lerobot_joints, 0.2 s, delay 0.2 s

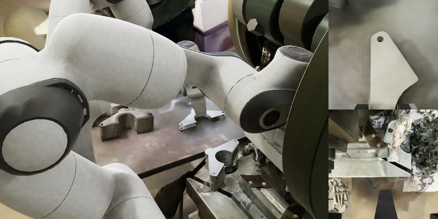R joints 0 -38 1 -158 1 120 46, 334 -226 310, 1 1 -100, -2 -100 -1, 78. L joints 58 40 -35 -130 43 169 65, 530 364 38, 24 -14 -96, -49 -87 1, 25. Camera -148 -672 906, 36 73 -58, 90 -45 -1
{"right_j1.pos": -0.3, "right_j2.pos": -38.1, "right_j3.pos": 0.7, "right_j4.pos": -158.0, "right_j5.pos": 1.1, "right_j6.pos": 120.5, "right_j7.pos": 45.5, "right_grip.pos": 100, "left_j1.pos": 58.3, "left_j2.pos": 40.1, "left_j3.pos": -34.6, "left_j4.pos": -129.5, "left_j5.pos": 42.7, "left_j6.pos": 169.1, "left_j7.pos": 64.9, "left_grip.pos": 32}

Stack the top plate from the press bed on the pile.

{"right_j1.pos": -0.3, "right_j2.pos": -38.1, "right_j3.pos": 0.7, "right_j4.pos": -158.0, "right_j5.pos": 1.1, "right_j6.pos": 120.5, "right_j7.pos": 45.5, "right_grip.pos": 100, "left_j1.pos": 58.2, "left_j2.pos": 42.7, "left_j3.pos": -33.7, "left_j4.pos": -128.1, "left_j5.pos": 45.1, "left_j6.pos": 171.3, "left_j7.pos": 65.7, "left_grip.pos": 25}
